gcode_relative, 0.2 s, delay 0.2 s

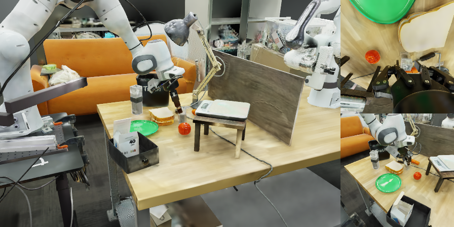R 678 -71 72, 29 -11 -95, 33 94 -1, 59. Camera 103 -1239 576, 38 84 -38, 91 -41 0

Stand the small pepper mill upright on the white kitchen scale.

G91 G1 X0.3 Y-0.3 Z0.0 A-0.1 B-0.3 C0.2 S20.2
